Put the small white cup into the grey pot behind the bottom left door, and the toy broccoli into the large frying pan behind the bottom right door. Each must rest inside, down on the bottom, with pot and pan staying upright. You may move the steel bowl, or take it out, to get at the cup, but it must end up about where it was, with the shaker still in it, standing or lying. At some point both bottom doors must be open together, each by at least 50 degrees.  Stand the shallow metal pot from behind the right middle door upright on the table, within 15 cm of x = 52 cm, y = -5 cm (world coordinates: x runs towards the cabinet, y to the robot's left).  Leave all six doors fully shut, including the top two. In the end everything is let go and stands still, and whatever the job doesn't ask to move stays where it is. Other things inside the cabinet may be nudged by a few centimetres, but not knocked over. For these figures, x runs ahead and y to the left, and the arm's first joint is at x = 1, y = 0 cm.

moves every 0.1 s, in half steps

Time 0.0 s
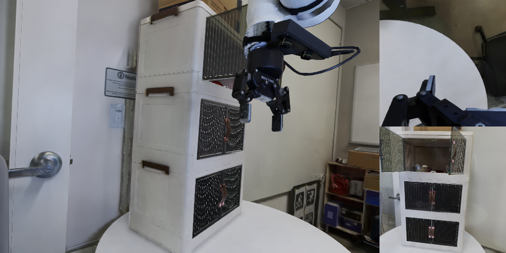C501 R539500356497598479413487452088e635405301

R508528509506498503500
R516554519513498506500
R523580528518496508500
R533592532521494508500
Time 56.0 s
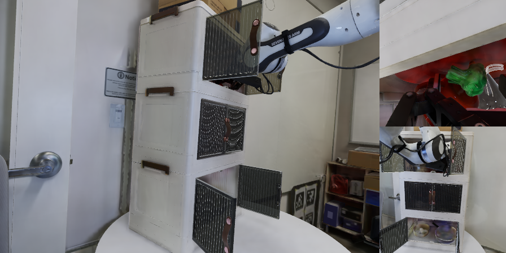C501 R532461499461561569409486461075e625433361

R477514539497506499500
R479512536499506498500
R482510529
R483510526
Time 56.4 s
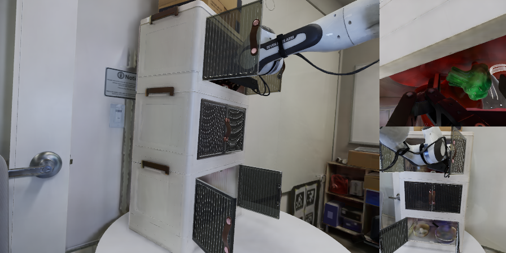C501 R531462502461562568409485462075e622438364

R485512525498504497500
R484514524
R482512525
R484510521
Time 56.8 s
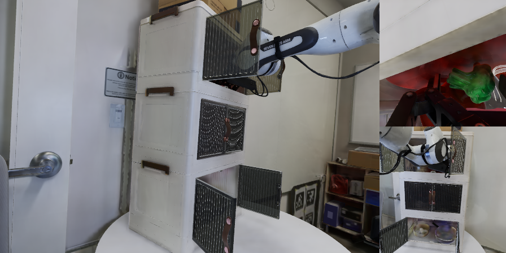C501 R530463504462563568409484463075e621441366

R487508517
R489508513
R492506510
R491506508
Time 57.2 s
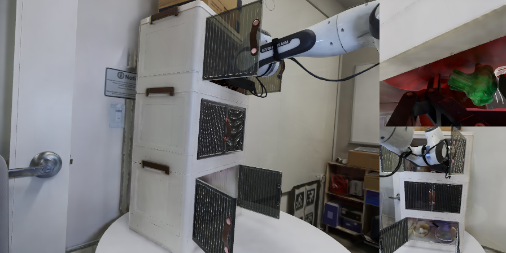C501 R529464505462563568408485463075e619443367

R492502507
R494500506
R499498505
R502498503
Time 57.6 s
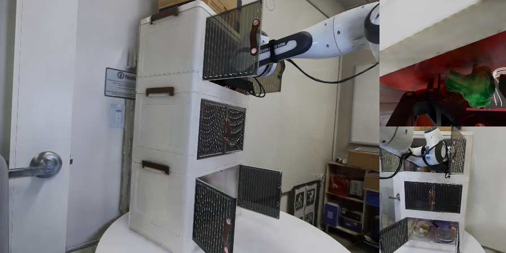C501 R528464506463563568408486463075e617445367

R504498502
hold
hold
hold
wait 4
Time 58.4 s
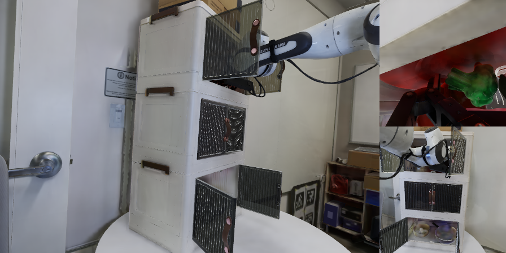C501 R528464507463563569408486463075e617445367

R501502497500500500460
R501502497500500500460
R501502497500500500460
R501502497500500500460
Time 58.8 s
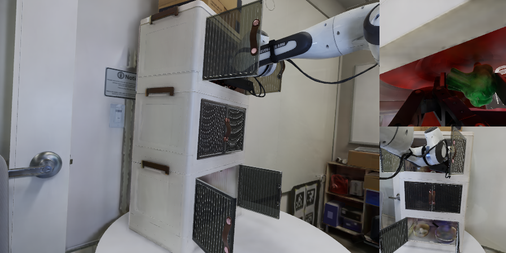C501 R528464507463563569408486463062e617445367

R501502497500500500460
R501502497500500500460
R501502497
R501502497
R500502496
R501502497
R506490487501500502490
R510478478504500502490
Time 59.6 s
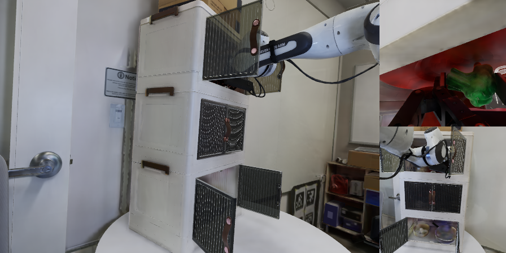C501 R528464506463562569408486463062e618444367

R519466466508498502490
R526454454511498503490
R538446438513494502490
R544444425513492499490
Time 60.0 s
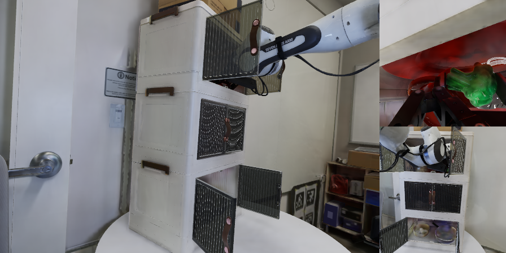C501 R530459502460557572409486460062e623437363

R549448411510488494490
R553454401508486490490
R548464412507488489490
R546468408505484488490
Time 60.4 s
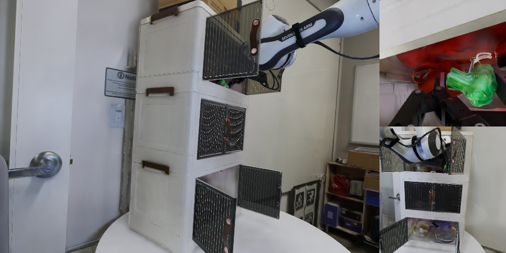C501 R535453491457555572411490455062e631425354

R545470406504482486490
R542468410503480489490
R543474407502480487490
R541480404501478486490
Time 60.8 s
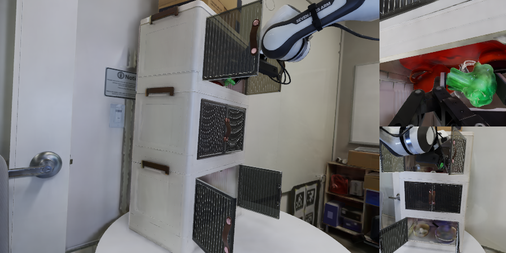C501 R540451478454558567415493447062e638417344

R541484399500476484490
R533484427500482488490
R537496432499486487490
R535508433499488487490e473464407
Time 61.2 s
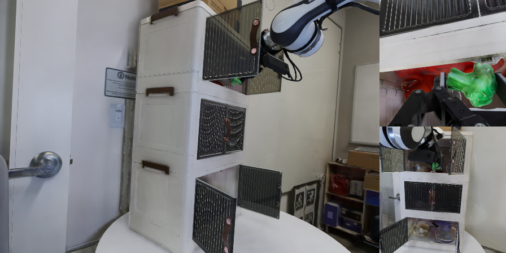C501 R544454466450563560421495439062e640411333

R536508430497486488490e439464385
R530500448500490488490
R521486469505496488490
R515494475505498488490
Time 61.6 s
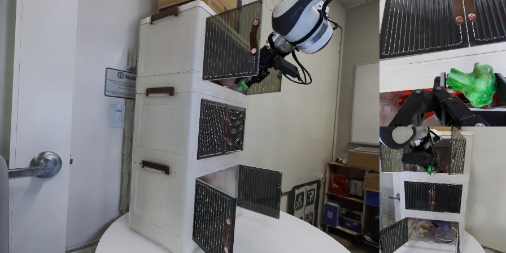C501 R549460457450567555423495436062e635408322

R507486484507498491490
R510496478505498492490e420500431
R512506470504498491490e430502432
R506492475506496494490
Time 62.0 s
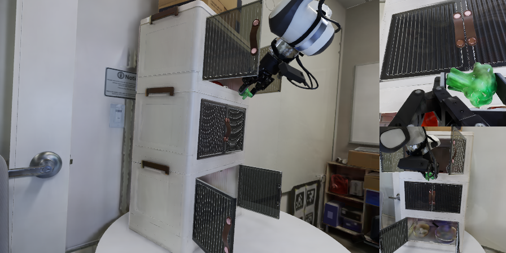C501 R553469453454572553422497437062e627407315

R500498477506496494490
R495506475504496495490
R495524473501494495490
R491508480503494498490
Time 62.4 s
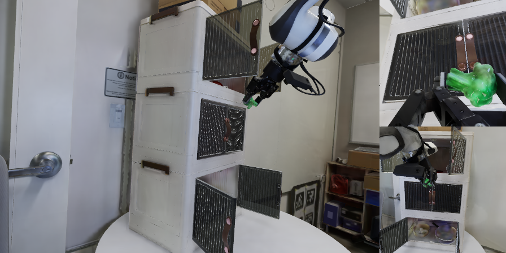C501 R557478448459576551422499438062e623407311

R489512490504494500490
R486518499504494500490
R483530503504492500490
R477514509505492501490
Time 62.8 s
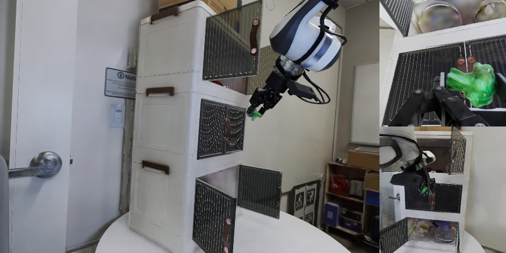C501 R560489445463579549422501438062e624407312

R476508519503494505490
R469490525505494509490
R465500532504494511490
R462514534502492515490
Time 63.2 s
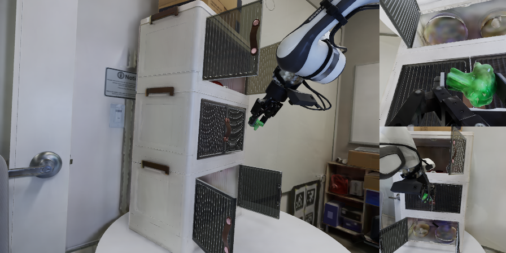C501 R562497445468581548422506438062e631407319

R458510532498492517490
R459528533497492515490
R462534538498494513490
R466544545500496507490
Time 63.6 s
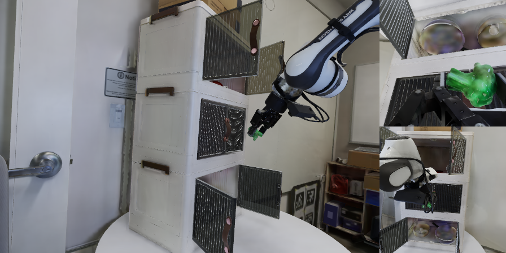C501 R562507446465583544423502436062e640410330

R465524544501496509490
R465528546502496508490
R466532553502496508490
R467544559501498506490
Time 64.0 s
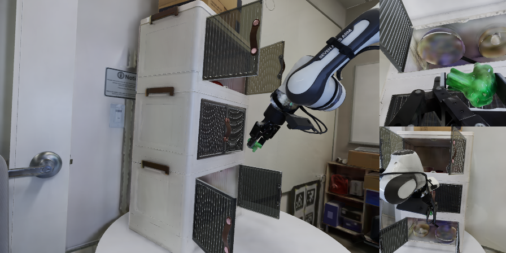C501 R563518447466584542424501435062e641413338

R467528554501498506490
R462536557502498508490
R459542561505498509490
R458554567506500510490
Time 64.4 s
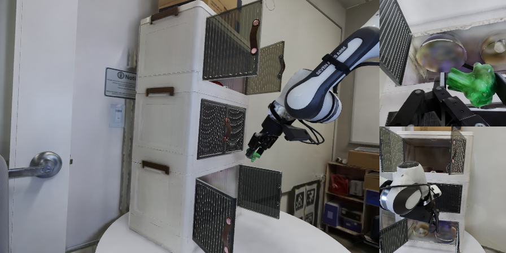C501 R562528450466585541424500435062e640418345

R459540561505500509490
R454544564508500509490
R450548569510500513490
R448558573513502513490
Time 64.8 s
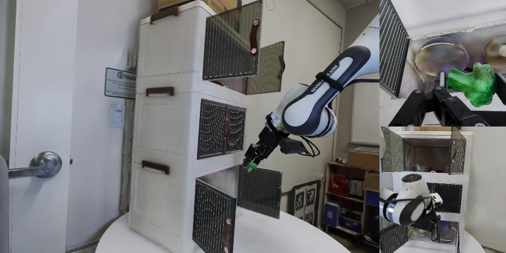C501 R560538453464583542423499436062e637423353

R452544565512502512490
R449552567513502513490
R445554572514502515490
R441562577516504516490
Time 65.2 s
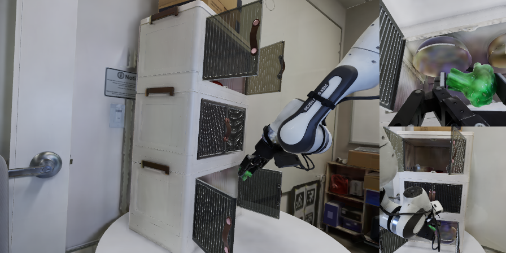C501 R557547457460580545422497437062e634431360

R447548571514502512490
R445554572515504514490
R441558574516504516490
R442562578517506518490
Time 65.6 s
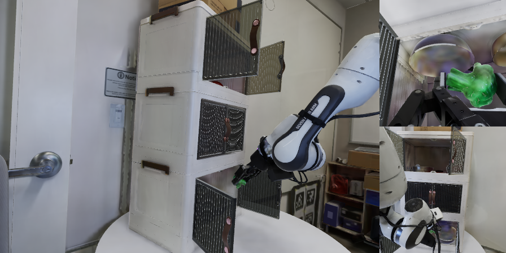C501 R553557461456575549422495438062e629440367

R447554571515506514490
R450550569515506514490
R455542566516506511490
R459534564515504510490
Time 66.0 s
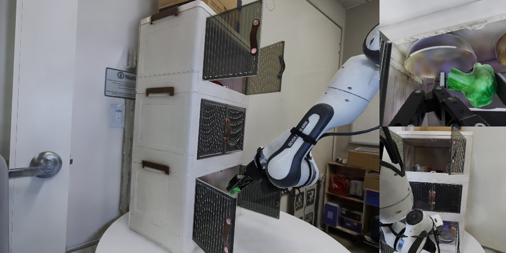C501 R549565464453571553421493439062e626451373

R464530561514504508490
R466524557513504506490
R470520555513504506490
R472516551514502504490
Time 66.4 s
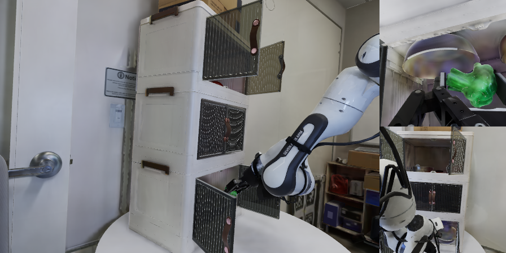C501 R546569467451568555420491440062e625457375

R473514548514502504490
R474514546513502502490
R475514545513502502490
R479510543513502502490
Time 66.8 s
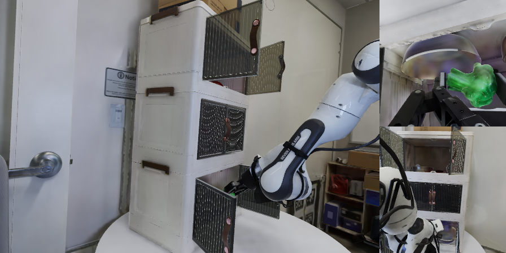C501 R545571469450566556420490441062e624461377

R481506539512500500490
R483502538511500498490
R485498537511500498490
R484496535511500498490
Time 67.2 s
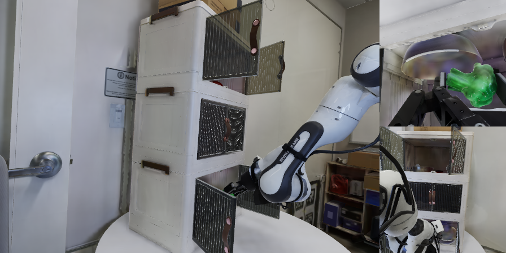C501 R545572469450566557420490441062e624463377

R484498532511500498490
R485498530509500499490
R487496526507500500490
R494494522
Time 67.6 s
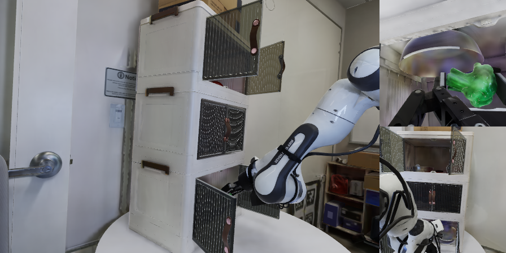C501 R542573472450564558420492440062e622465377

R502492515
R504494507
R504496500
R503498498
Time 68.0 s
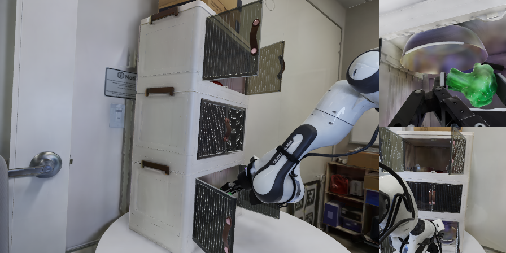C501 R542572474450563560420493440062e622466378

R504500495
R504500495
R504500495
R504500495
R504500495
R502500496
R501500495
R500500493
R499498494
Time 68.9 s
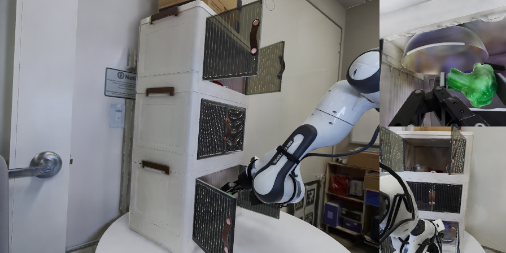C501 R543572474450563559420493441062e622466378

R500498496
R501496497
R499494498
R499494498
R499496498
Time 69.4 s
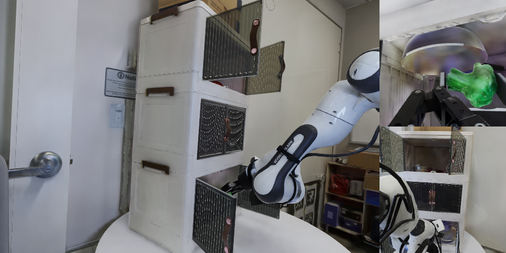C501 R543572474450563559420493441062e622466378

R501496497
hold
hold
hold
hold
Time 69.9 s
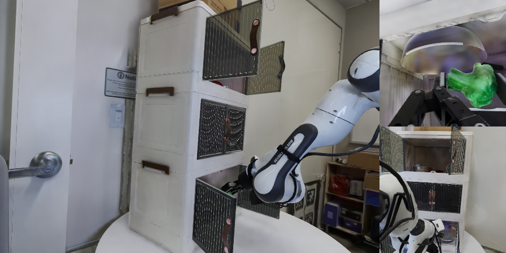C501 R543572473450563559420493441062e622465378

hold
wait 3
R484514524499504503490
R466528545500508504490
R456536556500510507490
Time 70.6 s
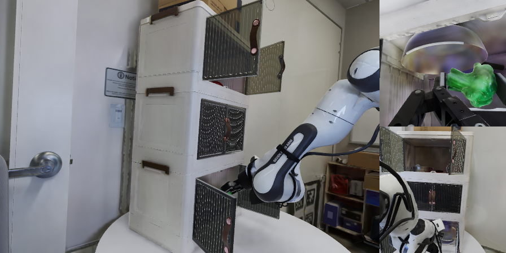C501 R542572475451563559419492441062e622467378

R440546572503512510490
R430554583506512515490
R440550575507510512490
R447556571510508513490
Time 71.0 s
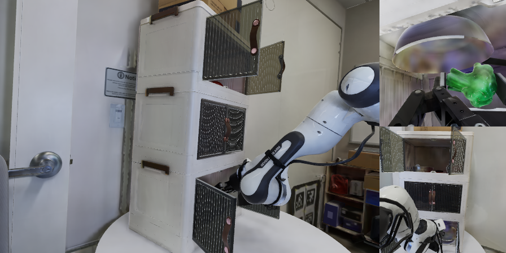C501 R535576482450560562418489444062e618477378

R456562568513506513490
R464562561510506508490
R470564552506504503490
R477562544501502497490
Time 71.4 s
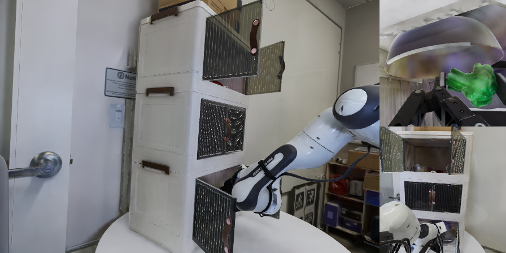C501 R531582487449558564417488445062e615490378

R478556538497502495490
R480548533496502493490
R482542529497502495490
R486540524497502495490
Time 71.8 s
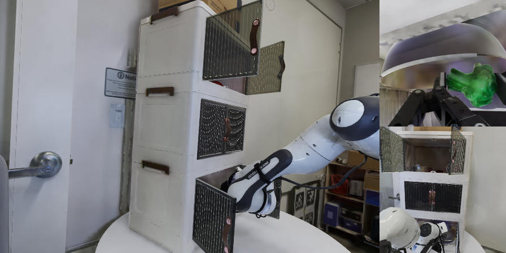C501 R529587490450561561417488445062e613496377

R491536519
R492536518498504497490
R493536516498504497490
R491538517497504495490
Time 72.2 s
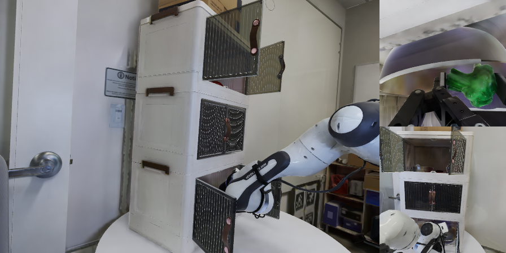C501 R528589492451564560417488446062e612500376

R490536515497502495490
R492530514
R495526512
R498522508
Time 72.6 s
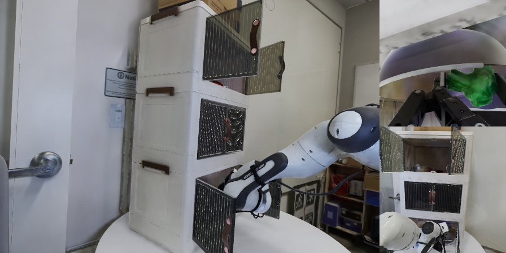C501 R527591493452565559417488446062e610503375

R500522507
R499520505502504499514
R499520505502502499511
R498512508502502499511
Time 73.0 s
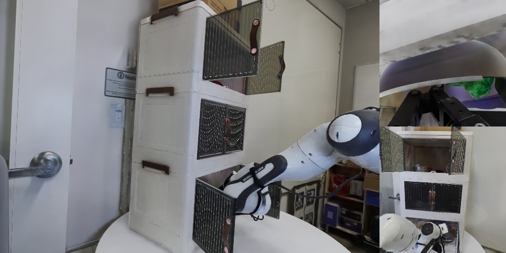C501 R527594491453566558417488446071e610505374

R499500514504502500506
R503490517
R504486514
R503486512
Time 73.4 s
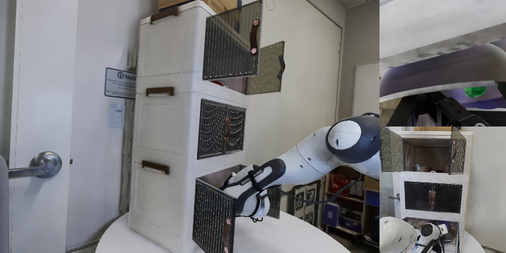C501 R527595492453565559416489446074e609508372

R503488510
R503492505
hold
hold
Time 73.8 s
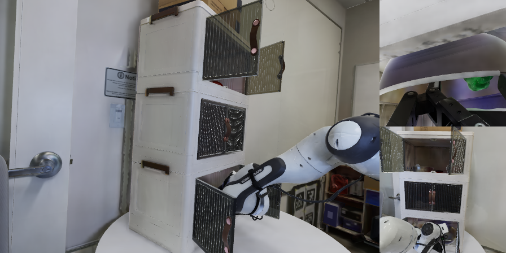C501 R527593494453565560416489446074e609508372

hold
hold
hold
hold
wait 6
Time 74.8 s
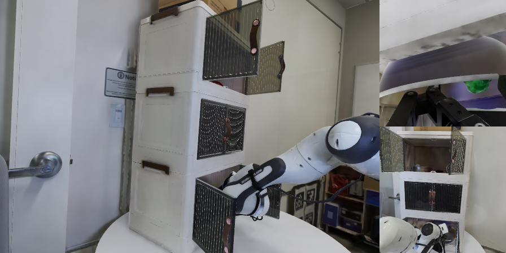C501 R527594493453565560416489446074e609508372

hold
R503496501
R500496500
R500496500
R497496499
R497496499
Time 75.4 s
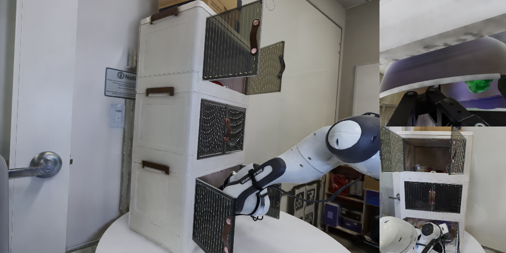C501 R527594493454565560416489446074e609507373

hold
hold
hold
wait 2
R504486495505502504500
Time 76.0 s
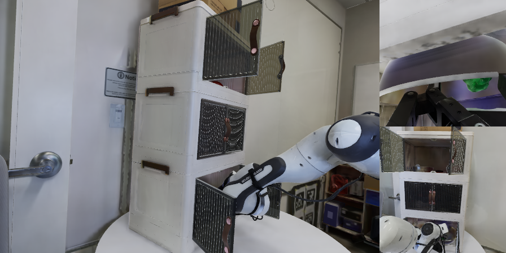C501 R527593493453565560416489446074e609506373

R508470490510502508500
R512460486512500509500
R514456480512498512500
R514452476511498510500
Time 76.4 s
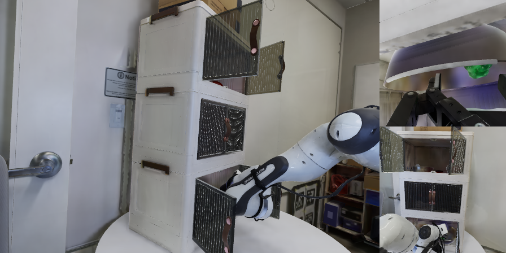C501 R529588493451558566416489448074e611502375

R511448471511496510500
R513448462502494503500
R513448455494494497500
R526450441488492488484
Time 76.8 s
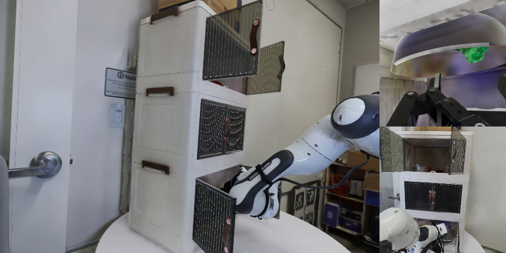C501 R532582489450555567416488447072e615493378

R541450427486490485485
R545458427486492485487
R564452420488490484474
R576444416490488483477
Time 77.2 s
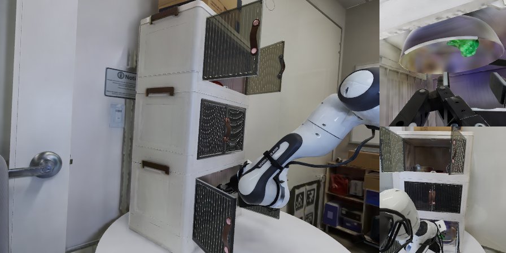C501 R538576482451561563417491445050e619475378

R596426427483488480472
R610410438480488477482
R618396452473488474486
R617390459471488471494
